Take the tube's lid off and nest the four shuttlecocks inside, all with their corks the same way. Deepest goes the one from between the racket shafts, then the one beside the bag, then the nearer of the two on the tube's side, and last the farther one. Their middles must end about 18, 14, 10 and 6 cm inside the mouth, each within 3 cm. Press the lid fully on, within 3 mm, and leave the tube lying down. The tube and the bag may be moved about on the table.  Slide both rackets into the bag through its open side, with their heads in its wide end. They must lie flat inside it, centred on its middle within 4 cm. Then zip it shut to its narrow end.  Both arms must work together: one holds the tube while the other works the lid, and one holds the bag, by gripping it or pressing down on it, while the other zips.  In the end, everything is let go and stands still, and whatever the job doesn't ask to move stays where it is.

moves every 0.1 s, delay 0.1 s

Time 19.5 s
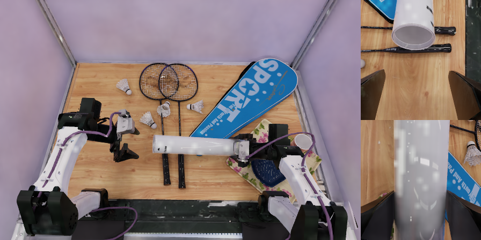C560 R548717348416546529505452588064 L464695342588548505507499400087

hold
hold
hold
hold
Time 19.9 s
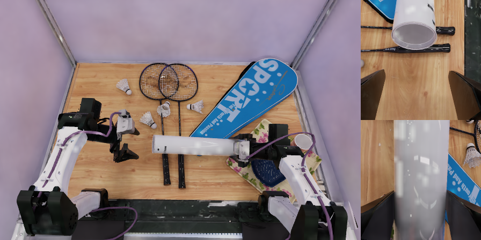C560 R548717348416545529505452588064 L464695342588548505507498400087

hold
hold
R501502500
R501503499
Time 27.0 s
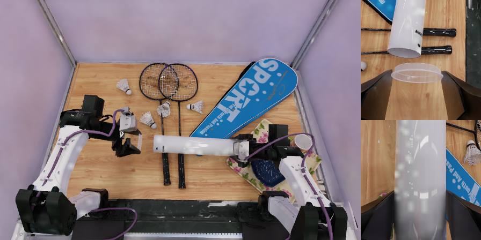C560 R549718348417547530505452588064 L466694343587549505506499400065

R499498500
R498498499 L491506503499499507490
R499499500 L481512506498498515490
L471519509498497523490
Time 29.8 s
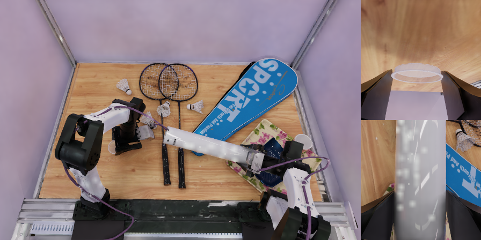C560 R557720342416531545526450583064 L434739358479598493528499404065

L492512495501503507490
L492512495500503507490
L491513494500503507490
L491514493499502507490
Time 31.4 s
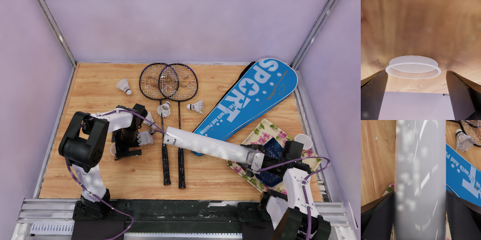C560 R557720342416531545526450583064 L431744357472596494526501403080

hold
L500491502500499499507
L500482503500500499507
L500468503500500500505
L501455505
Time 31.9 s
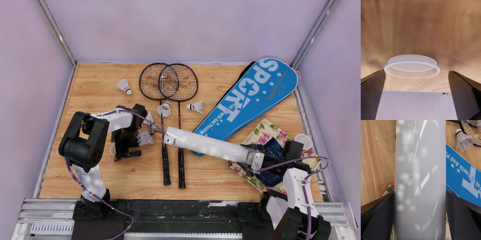C560 R557720342416531545526450583064 L431743356472596492526499403086

L509452517506494496500
L515454526510489493500
L514468521508489493500
L517473522509487491500
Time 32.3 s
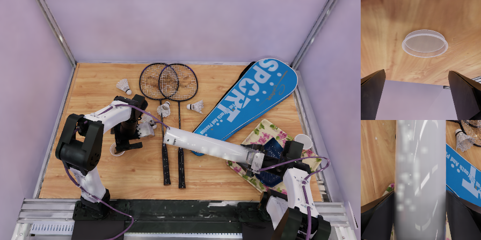C560 R557720342416531545526450583064 L434731363475597499530507405086

L520475523509485490500
L518479520508487491500
L521478526509485489500
L522480526509484489500
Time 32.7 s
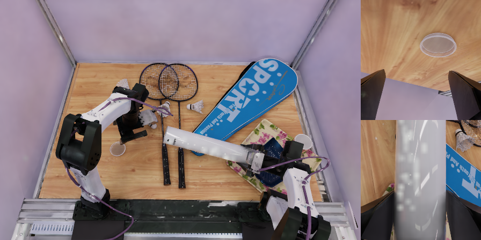C560 R557720342416531545526450583064 L439725369481598505541513410086

L518483522507486490500
L520479527509485489500
L522478528510484488500
L519481525508486490500
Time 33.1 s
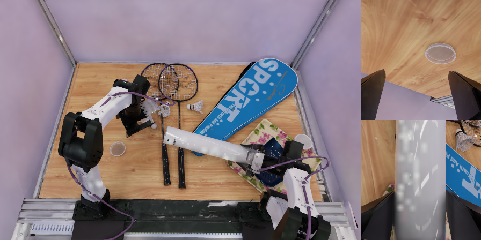C560 R557720342416531545526450583064 L443722375486598510551516416086

L521480528510485489495
L523479530511484488495
L520482525509487489500
L524482528511485487500
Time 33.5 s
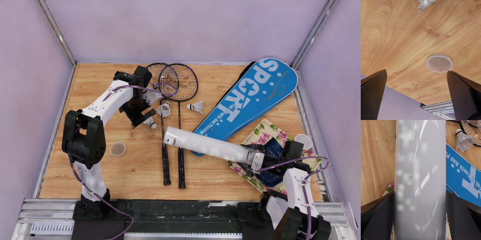C560 R557720342416531545526450583064 L449716384492598518564519426082

L527484528512484486500
L535488532514482484500
L540491535516481482500
L547498532516481480500
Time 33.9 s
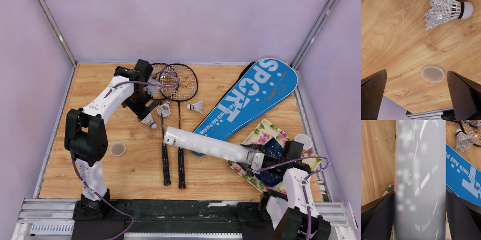C560 R557720342416531545526450583064 L453715388495597524575519437082

L551502530516481479500
L551507527516482479500
L546512522514483480500
L540514517511486482500
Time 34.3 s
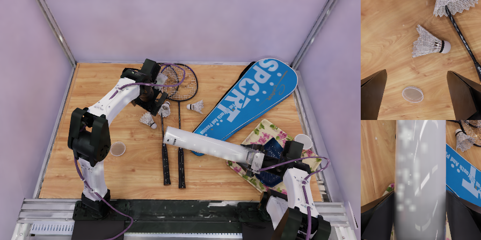C560 R557720342416531545526450583064 L464717394503593536587515452082

L530507516509490486500
L527502518509492487500
L524502516509493488500
L523504513508494489500
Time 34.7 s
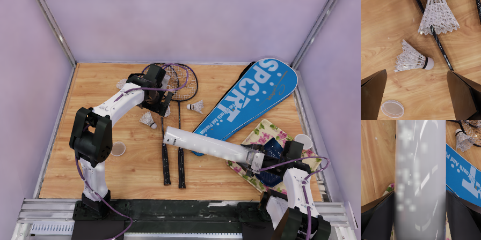C560 R557720342416531545526450583064 L471721396508591542592509463082

L522505511506495491500
L521501512507495491500
L519500513507496492500
L517501511506496492500
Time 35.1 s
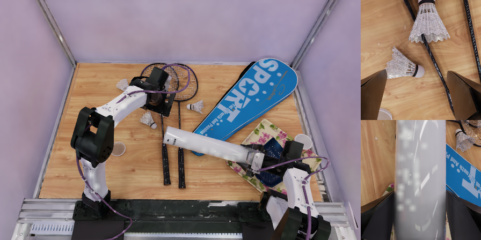C560 R557720342416531545526450583064 L475723396510589545594505467082

L516501511506496492500
L514501510506497493500
L512500509505498495500
L510498509504499496500
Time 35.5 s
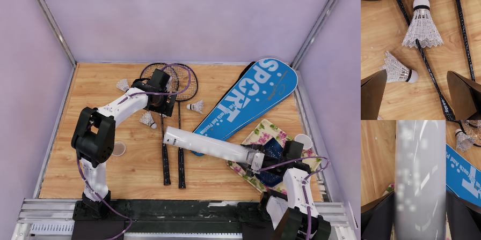C560 R557720342416531545526450583064 L477725397512588547596502471082

L509496509504499496500
L508495510504500496500
L507494510505500497500
L507495509504500497500
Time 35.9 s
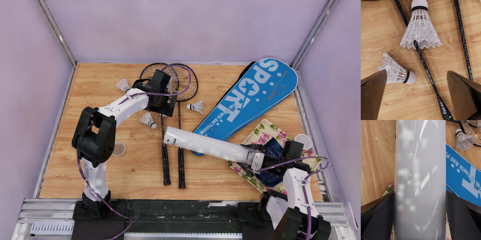C560 R557720342416531545526450583064 L478725398513587548596501471082

L505496507503500498500
L504497504
L502498502
L502497501
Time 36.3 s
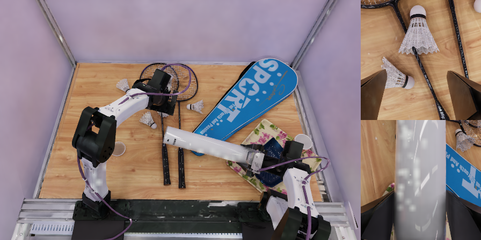C560 R557720342416531545526450583064 L479724399514586550596501472082

L501497501
L501497501
L501497501
L501497501
L501498501
L500498501
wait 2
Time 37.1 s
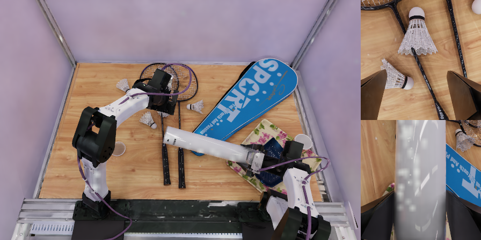C560 R557720342416531545526450583064 L480724399515585550596500471082

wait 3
L501507505493498502500
L502514510487497503500
L502521513485496504500
L497527504484496504500
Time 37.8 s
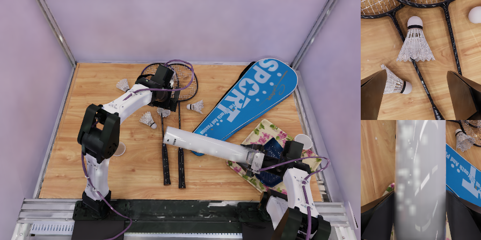C560 R557720342416531545526450583064 L483725405513587547596500472082

L492526495485497504500
L491517494488497503500
L491511497493497502500
L491510498495498501500
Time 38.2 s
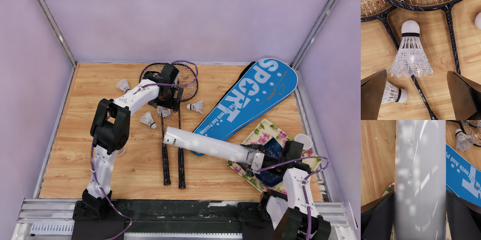C560 R557720342416531545526450583064 L484731405510592538596501474082

L492511498496498501500
L492513500497498501500
L492514501497498501500
L493513502
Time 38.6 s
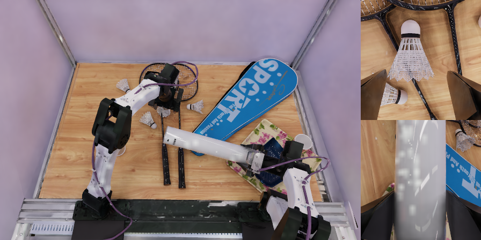C560 R557720342416531545526450583064 L484733405509593536597501474082

L493509502
L493506503
L494504503
L494503503
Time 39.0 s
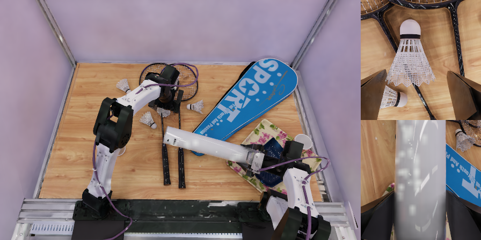C560 R557720342416531545526450583064 L483735404508593535597501474082

L494503503
L493503503
L494503502
L496503501
L498504499
L500504497
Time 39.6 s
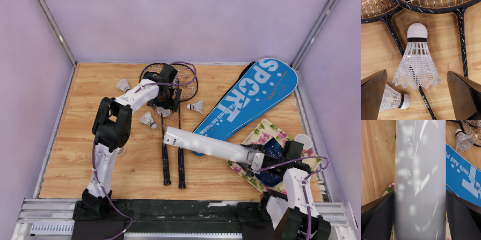C560 R557720342416531545526450583064 L482735406508593536597501476082

L500503497
L500503497
L500503496
L500503497
L500503497
L500503497
L500502497
L500501498
hold
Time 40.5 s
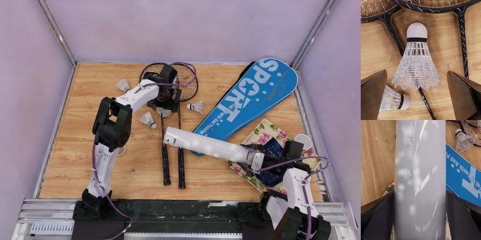C560 R557720342416531545526450583064 L482736406508593535597501476082

L500500499500500500461
L500500499500500500461
L500500499500500500472
L500500499500500500491
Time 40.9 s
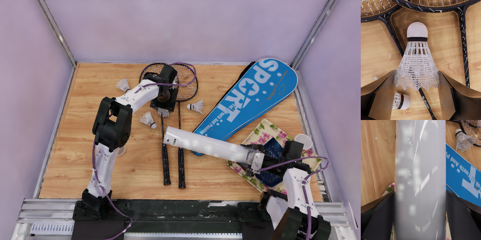C560 R557720342416531545526450583064 L482736406508593535597501476053

L500500500500500500492
L499500500500500500492
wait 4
L500483499
L500466499
L498448497500504500490
L496431496501508499490
L493432494502516498490
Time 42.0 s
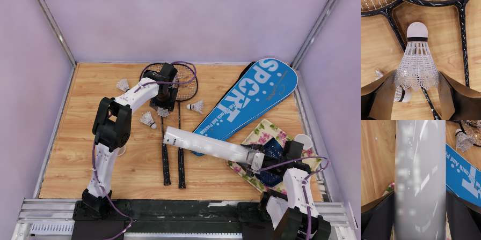C560 R557720342416531545526450583064 L481732404507594532597501475052

L487437488503523499490
L482443485503528499490
L480447486504530499490
L480454483503531499490
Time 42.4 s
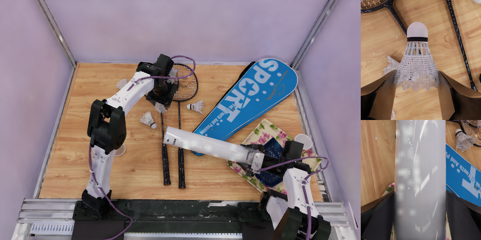C560 R557720342416531545526450583064 L479720402514594530591500458052

L481461480502532499490
L482466477502533499490
L483467476503533499490
L484467474504533498490
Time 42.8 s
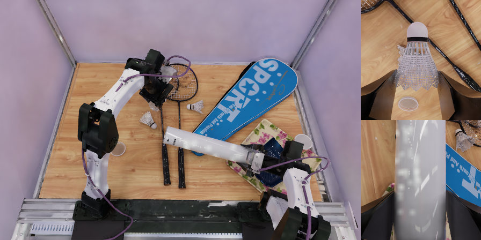C560 R557720342416531545526450583064 L474712397522594526576500435052

L485467474505533497490
L487470472506533496490
L488473471506533495490
L490476469507533495490
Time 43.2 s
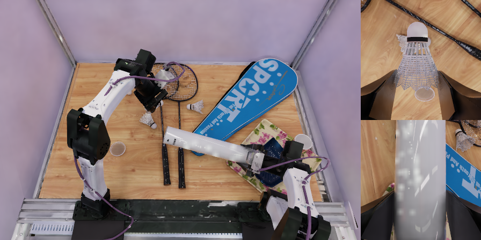C560 R557720342416531545526450583064 L469706390530593520555500417052

L491478469507533494490
L492480468508532494490
L493482467508532493490
L494483466509532492490
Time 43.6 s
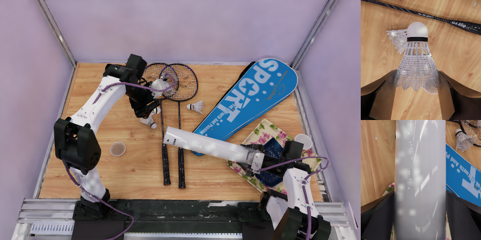C560 R557720342416531545526450583064 L465703380539591514527503404052

L495484466509532492490
L496484466509532492490
L497485468508530492490
L499487475506525493490
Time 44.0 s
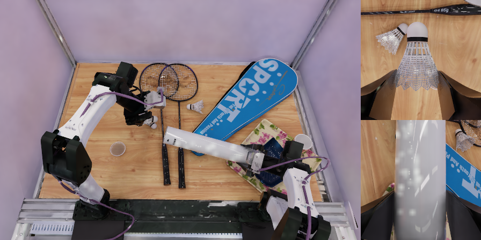C560 R557720342416531545526450583064 L463701371547588508500509400052

L503490478505519494490
L507492480503514495490
L508493480502510495490
L509491482502508495490
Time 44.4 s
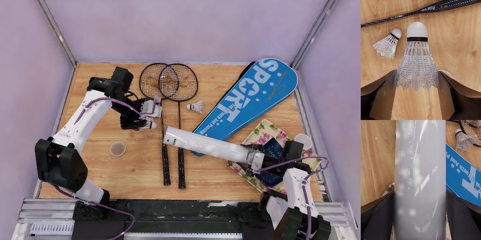C560 R557720342416531545526450583064 L462701366549587505488512401052

L510491484502507495490
L511491485502507495490
L512491486502507495490
L511491487502507495490
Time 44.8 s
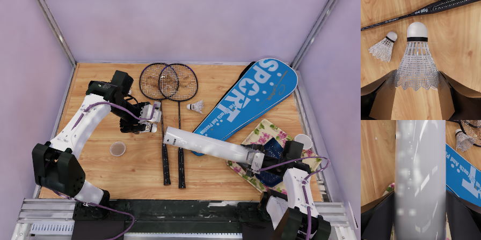C560 R557720342416531545526450583064 L463702363550587503484512402052

L510490490502506496490
L509490493502505496490
L508490495502504496490
L507491495502503496490
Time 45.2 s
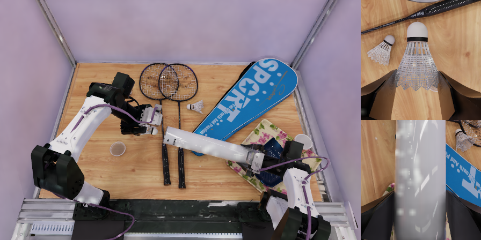C560 R557720342416531545526450583064 L464701361550586502482513402052

L506491495502503496490
L507491495502503496490
L506491496502503496490
L505494497501502497490
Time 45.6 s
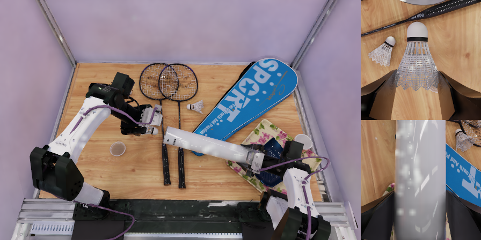C560 R557720342416531545526450583064 L465700361552585503481514403052

L502497499
hold
hold
hold
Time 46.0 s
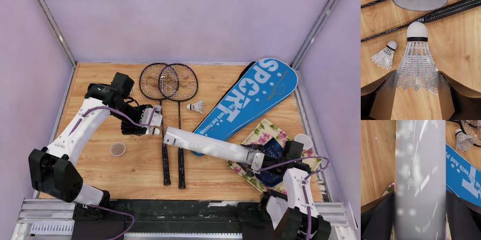C560 R557720342416531545526450583064 L466699360554584502480516403052

hold
L512503498500500502490
L524506496500501504490
L532508496500501504490
L529510500500498504490
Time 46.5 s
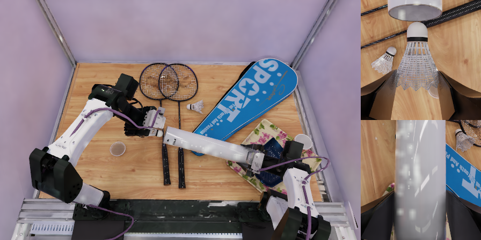C560 R557720342416531545526450583064 L471699357554584500475515404052

L519511506501494504490
L515511509501493503490
L513510508501494503490
L511511507501494503490
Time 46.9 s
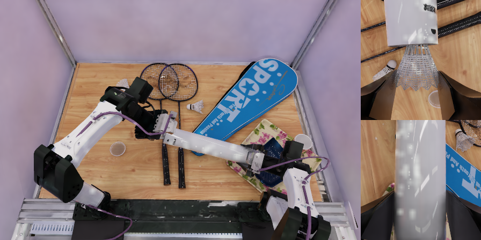C560 R557720342416531545526450583064 L479700356554584499474515405052

L508511507500495504490
L507511507501495504490
L506511507501495504490
L507510507501496503490
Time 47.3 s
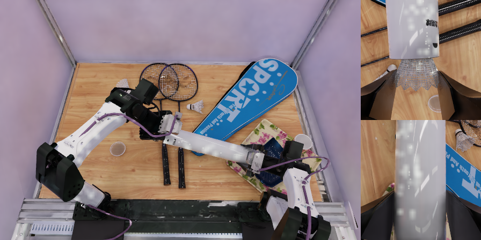C560 R557720342416531545526450583064 L483701355553585499475515404052

L507510507501496503490
L504511507501496503490
L502510508501496503523
L499509508501496503523
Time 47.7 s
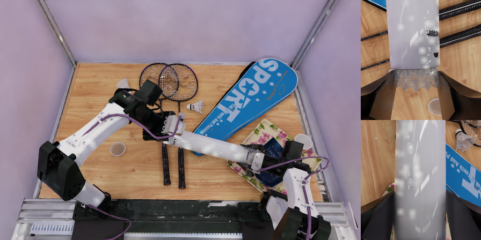C560 R557720342416531545526450583064 L485701355554584499475515404053

L498509508501496504519
L498509507501496504500
L497509507501496504500
L498508506500497503500
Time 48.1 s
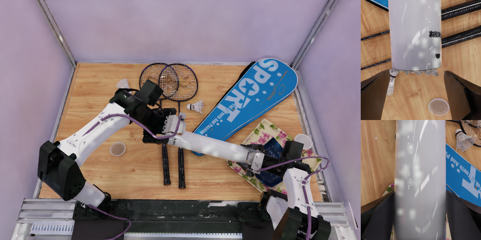C560 R557720342416531545526450583064 L485702356553585501477515404074

L498506504500498502500
L499503502
hold
hold
